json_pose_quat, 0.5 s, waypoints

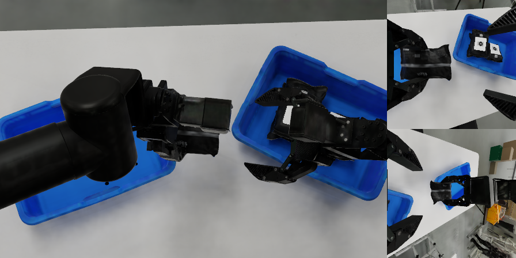R 414 -71 227, 30 70 -64, 95 -21 21, 102. L 441 38 163, 13 -26 -96, -97 18 -18, 65. Camera 138 27 1024, 34 -1 -94, -3 -100 0
{"right": {"position": [0.414, -0.071, 0.227], "rotation": [0.183, -0.679, -0.601, -0.380], "gripper": 0.102}, "left": {"position": [0.441, 0.038, 0.163], "rotation": [0.034, 0.624, -0.767, 0.144], "gripper": 0.065}}

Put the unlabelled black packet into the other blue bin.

{"right": {"position": [0.417, -0.061, 0.219], "rotation": [0.182, -0.679, -0.601, -0.380]}, "left": {"position": [0.444, 0.022, 0.167], "rotation": [0.034, 0.608, -0.778, 0.153], "gripper": 0.052}}
